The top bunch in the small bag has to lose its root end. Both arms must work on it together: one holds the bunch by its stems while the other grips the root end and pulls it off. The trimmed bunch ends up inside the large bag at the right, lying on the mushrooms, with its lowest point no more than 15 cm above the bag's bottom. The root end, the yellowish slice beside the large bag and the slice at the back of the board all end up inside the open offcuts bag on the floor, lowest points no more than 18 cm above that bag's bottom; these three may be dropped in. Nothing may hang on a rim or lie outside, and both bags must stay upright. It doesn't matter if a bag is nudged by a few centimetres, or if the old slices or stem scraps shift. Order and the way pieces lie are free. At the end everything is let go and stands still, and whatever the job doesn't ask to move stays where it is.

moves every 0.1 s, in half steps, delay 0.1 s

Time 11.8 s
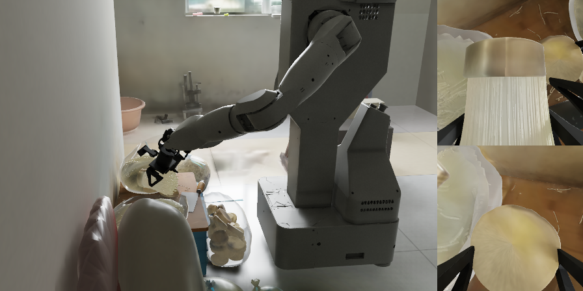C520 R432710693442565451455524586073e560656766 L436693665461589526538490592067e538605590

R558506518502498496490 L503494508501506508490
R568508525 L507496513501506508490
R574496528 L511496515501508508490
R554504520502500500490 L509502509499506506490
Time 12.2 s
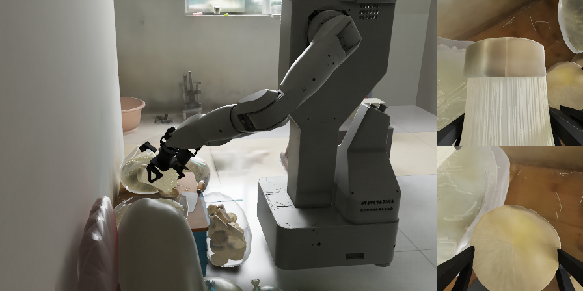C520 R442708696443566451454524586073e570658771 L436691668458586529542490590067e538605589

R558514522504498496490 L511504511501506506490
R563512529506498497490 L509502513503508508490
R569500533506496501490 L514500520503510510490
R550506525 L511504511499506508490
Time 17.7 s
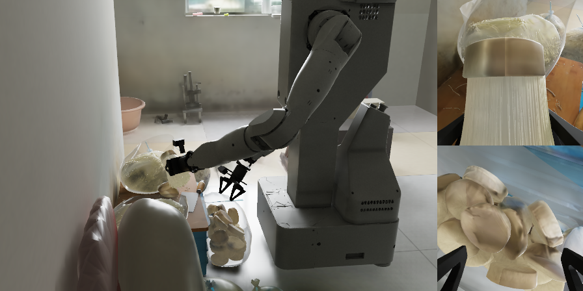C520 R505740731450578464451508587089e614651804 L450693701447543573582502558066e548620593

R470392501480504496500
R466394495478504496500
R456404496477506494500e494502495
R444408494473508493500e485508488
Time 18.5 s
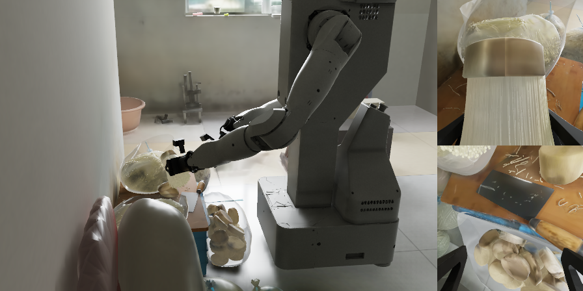C520 R485704730453567442460542582089e609651805 L450693701447543573582502558066e548620593

R397426489465510492500
R401428486465510492500e420514478
R402428480466510495500e415510483
R399428484470508495500
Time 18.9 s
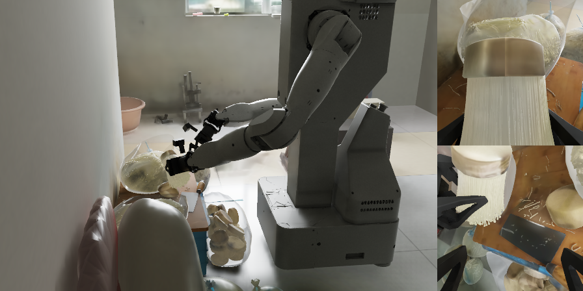C520 R467690727452553430469564570089e596655798 L450693701447543573582502558066e548620593

R424448480480506496500
R449464473486504499500
R473476469490500499500e462494516
R482490478494500497500e466488535
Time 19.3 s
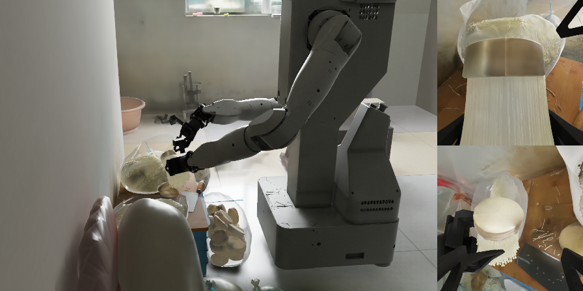C520 R453680722450545426473573562089e585657793 L450693701447543573582502558066e548620593

R480490500500502500500
R471486513
R480484496496502502500e475490524
R487488487e473488527
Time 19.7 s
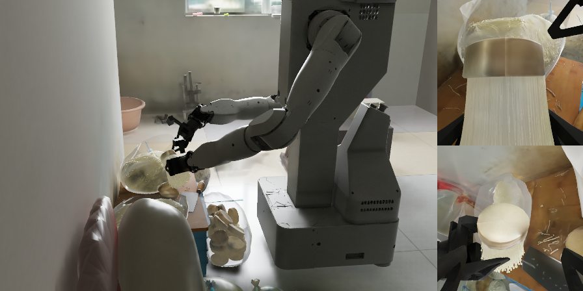C520 R450679721450544426475575561089e581655797 L450693701447543573582502558066e548620593

R488492495
R477490508500504500500
R486490501
R494494499e488492515
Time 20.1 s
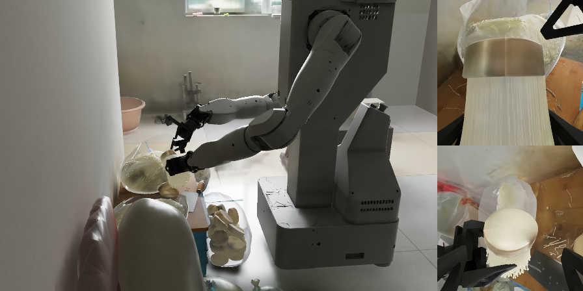C520 R449678719450543425475576560089e577654799 L450693701447543573582502558066e548620593

R496496500e490492519
R496498504
R493496509
R494496503
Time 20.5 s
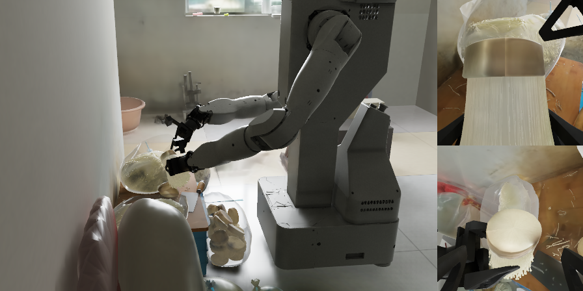C520 R449678718450543424475577559089e577654800 L450693701447543573582502558066e548620593

R498498502
hold
hold
hold
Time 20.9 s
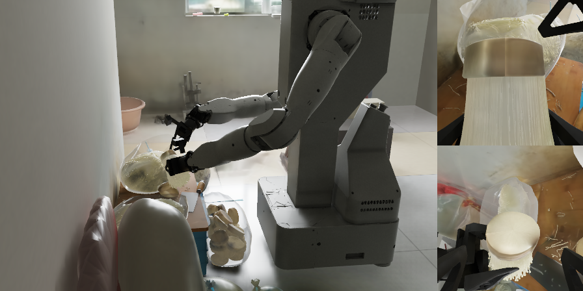C520 R448678719450543425476576560089e576654800 L450693701447543573582502558066e548620593

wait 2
R492510481
R485518468
R483518466
R487514469e474496495
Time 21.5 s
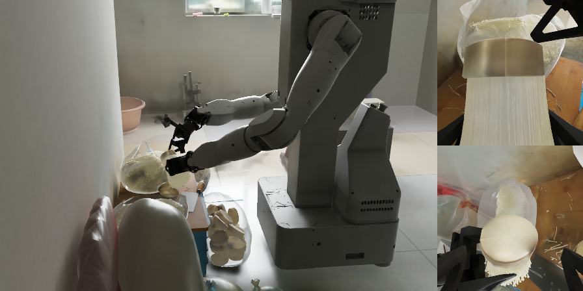C520 R447680716450543425476576560089e574654799 L450693701447543573582502558066e548620593

R489512475e476494504
R490510483
R488506499
R493506493
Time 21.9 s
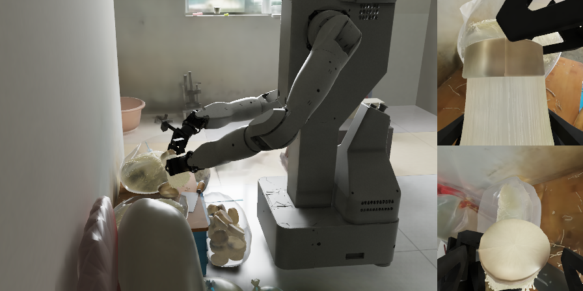C520 R445682711450543425476577560089e570653798 L450693701447543573582502558066e548620593

R495508489
R495510485e488496501
R496508481e486496501
R497504490
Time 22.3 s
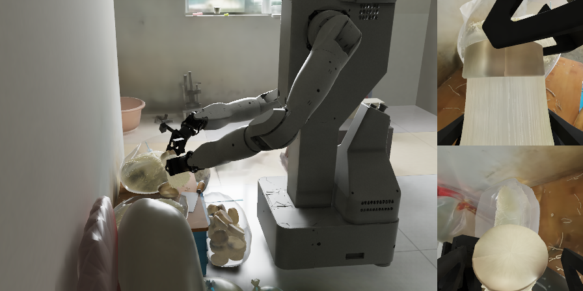C520 R444684709450543425476576560089e569653797 L450693701447543573582502558066e548620593

R494502499500500500460
R496502500500500500460
R498502498500500500465
R498502498500500500473
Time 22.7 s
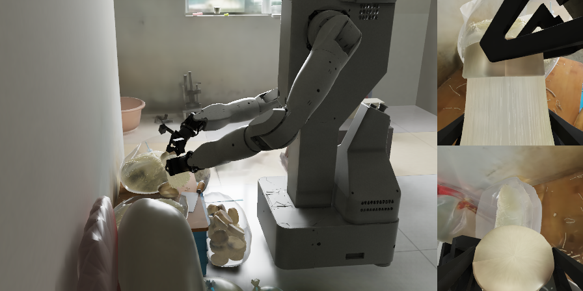C520 R443684708450543425476576560068e567653797 L450693701447543573582502558066e548620593

R498500500500500502473
R498502500500500500473
R493492507 L502502498
R488484515500498502490 L502506496
R486478521497496506490 L505506494502502496490
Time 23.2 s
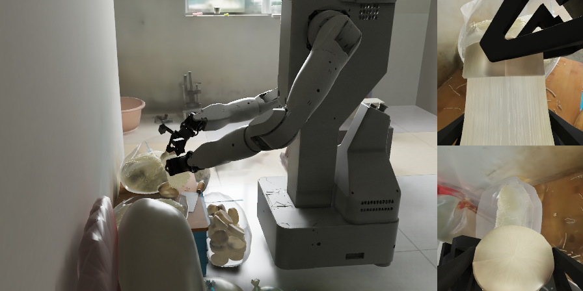C520 R443684708451543424475577559068e567653797 L450693701447543573581502558066e548620593

R481478524495496508490 L507510491503504494490
R484478520495496506490 L509512493503506494490
R482478518495494510490e481484528 L511516487503506490490
R482476520495494512490e479482530 L510518485503506488490
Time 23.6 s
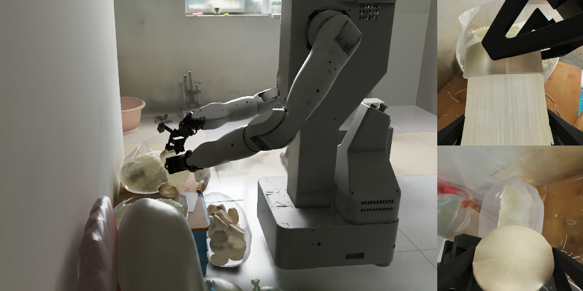C520 R442683709452541422473578557068e566652800 L449691702448540575583502556066e548620594

R479470524493492513490 L512518485503506486490
R480470522495494512490 L512518483501504488490
R478468520492492515490 L512522479501506486490
R476464520490490517490 L513526475504508484490
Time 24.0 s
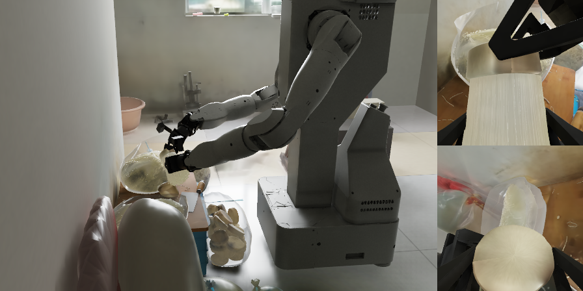C520 R442683711456537418467578553068e563649804 L449690703452539578585499553066e547620594

R476464520490492517490 L511528475504506482490
R485480511497498508490 L500516484501498492490
L497504494
R507504495 L496498496
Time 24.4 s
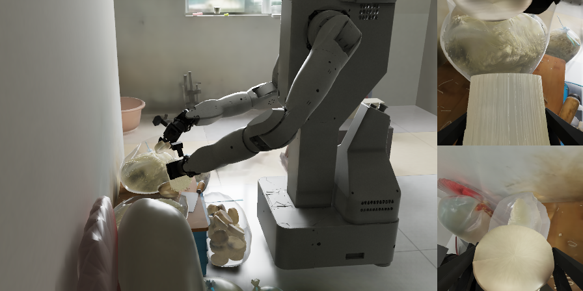C520 R437676715455529415458577548068e559647807 L452695700459542581587492549065e548620594

R507506495 L496498496
R507504495 L496498496
R504502496 L496500496
L496500498
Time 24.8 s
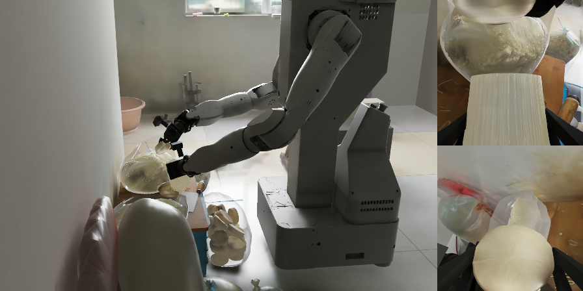C520 R437677715455529415458577548068e560647806 L452695700458542581587491549065e548620594

hold
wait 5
R517502526510498501490 L500498500
R535502550518498504490 L500496500498502502490
R547502567524498504490 L500494502
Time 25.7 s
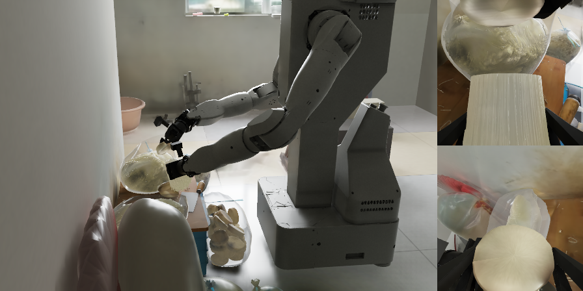C520 R440677715456531416457575550068e561647808 L452695700458542580586491550065e547620594

R529506555518502502490 L500494504
R538512538518500504490 L499492506496504502490
R555520528522498504490 L501488508494504501490
R556514522518498504490 L499484508496504504490
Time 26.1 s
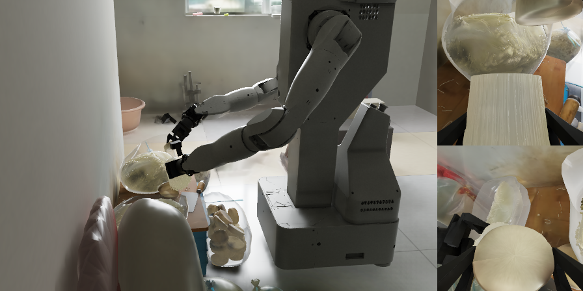C520 R447678725455542421456566561068e568644818 L451694700459544580586491550065e547619594

R559534514518500502490 L497472514491508507490
R558544500520500502490 L496468516485512507490
R566542485518498504490 L492456519485514509490
R544524486508498503490 L491464513491510507490
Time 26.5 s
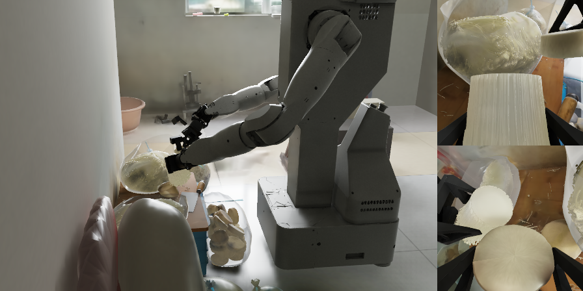C520 R458685727454552428454556569068e575642823 L451690702461548579589496546065e544616593

R539526492510500501490 L490460515487510509490
R545534491516500502490e533508493 L496460522481514508490
R556536484516498504490e539510492 L491442529479518510490e476476504
R546528483508498501490 L484448520487512509490e483486504
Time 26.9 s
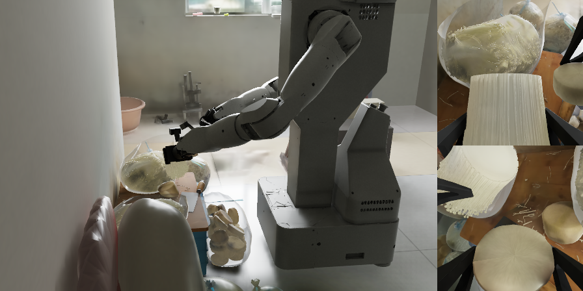C520 R466691726453558433453548574068e580643823 L449683705465555576592503540065e540611593

R550536483510500501490 L485454527487510511490
R550536487514500503490 L497470530481514508490
R556536484516500504490 L494462536479518510490
R542524486510500501490 L487458529489514509490
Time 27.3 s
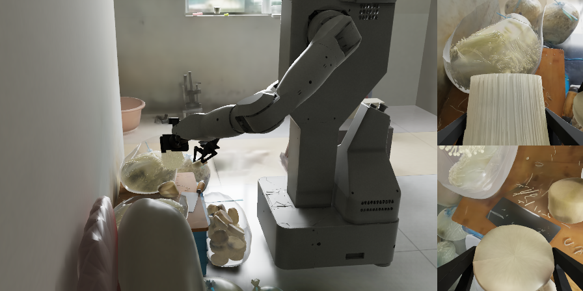C520 R477699723453563439452540578068e586644822 L447675709469561573594511532065e536608594

R544528484510500501490 L483460530487512511490
R550536485514500503490 L485476531481514510490
R556540484516500504490 L486476539477516510490e464488535
R544526484508498501490 L486474537487512509490e475498528
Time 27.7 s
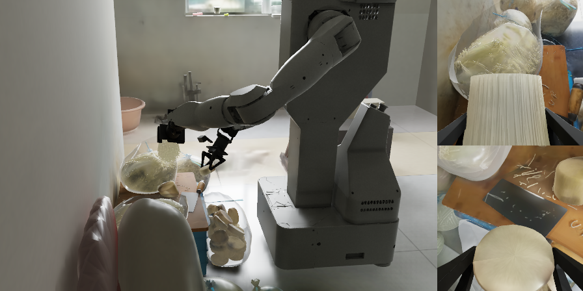C520 R485706720451568445451531582068e590645821 L444669713472567568596518522065e529603597

R542532486508498501490 L482482536487512509490
R537540492514500503490 L484496537481514508490
R543550490518502504490e530512477 L474494540477516512490
R545560489514500501490e531514473 L470484557478518514490
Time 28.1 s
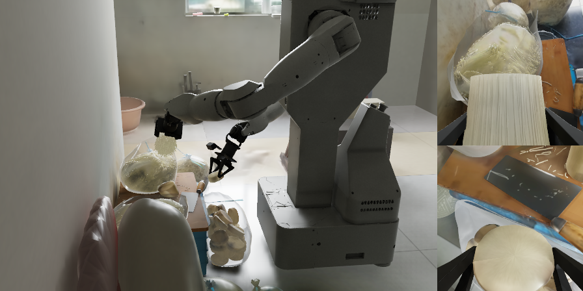C520 R494713718451572451450522584068e595646819 L441667720474573563596524512065e523601604

R549570489512500499490 L470488561479518512490e457494568
R541572494514500501490 L472498557479516512490e465502571
R526568501514500503490 L474508554479514510490
R520568502512500503490 L481516550477516508490
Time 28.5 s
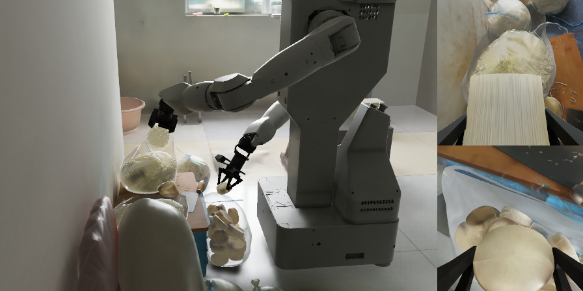C520 R503726716450576458449513585068e599648815 L435665731476579556595531497065e514598616

R516572504512500501490 L475504552479516512490
R506546503506500501490 L474488540487510513490e485506551
R504544500506502503490 L476494540487510511490e488512555
R506554501510502505490 L478516542483510506490
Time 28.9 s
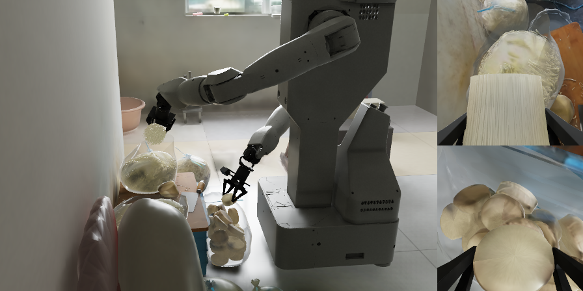C520 R508739717450579463449507586068e600650810 L431664739476584548592535485065e509596628

R512568503512500503490 L482530540479512506490
R515548495506500501490 L488508543485512507490
R502520498502500500522e508506483 L477492546491510509490e494512556
R492500499500500502522 L472502533491506509490e501520554
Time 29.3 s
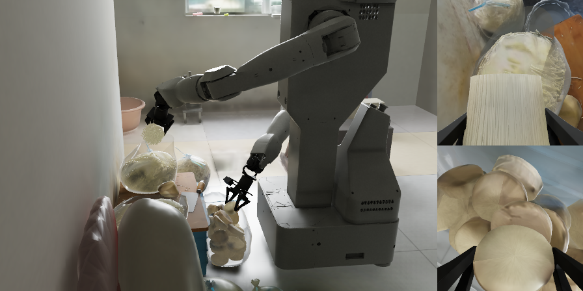C520 R511750717449580468449501586069e600652806 L429668747478588541591534475065e506597639

R492498501500502502519 L479520528493504507490
R500502500 L500532522492504501490
L496522520492504503490
L492508519494504503490
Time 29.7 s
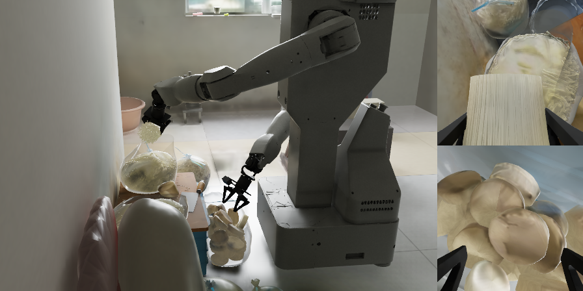C520 R509749717448579468449501586089e601653805 L426671751476589538589536472065e506599647

L490504515496504504490e505516529
L487504511495502506490e508518525
R500502502 L489512511495502506490
L499520512494504501490
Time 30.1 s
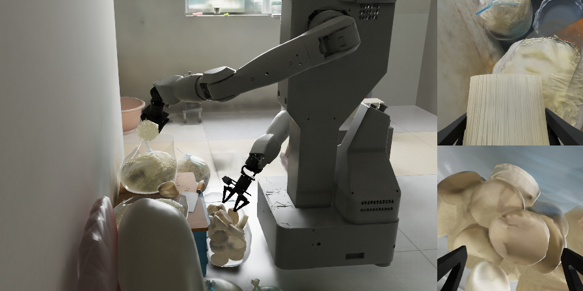C520 R509749717448579468449501586089e601653805 L423670754475589537588537470065e506600652

L501512510494504501490
L499504506
L496502498
L496502496e504508500
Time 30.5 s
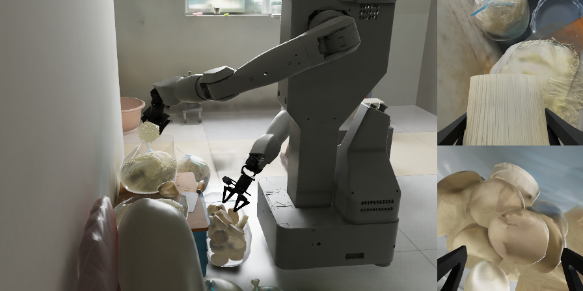C520 R509749717448579468449501586089e601653805 L424672756477590536588535468065e506601655

L494502495
L496504496
L500506496
hold
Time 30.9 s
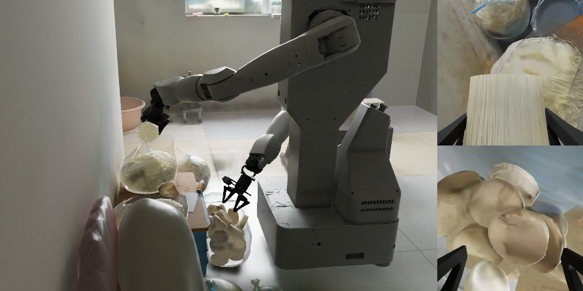C520 R509749717448579468449501586089e601653805 L423672756476590536588536468065e506601655

hold
hold
hold
hold
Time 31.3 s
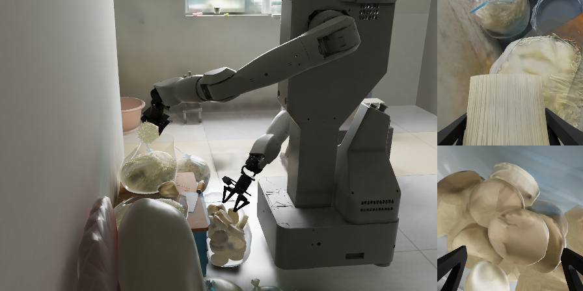C520 R509749717448579468449501586089e601652805 L423673755476590535587536467065e507602655

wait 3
R500470500 L500514500
R500440500 L500530502
R500426496 L502536502
R499430510 L508540503
R502432516 L508538505
